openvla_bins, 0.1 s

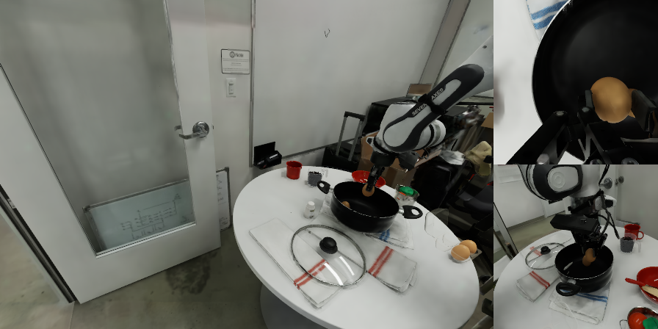R 514 93 826, -3 88 47, -70 32 -64, 39. Camera 602, 2 -88 -47

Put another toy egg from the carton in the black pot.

128 137 133 128 128 128 0
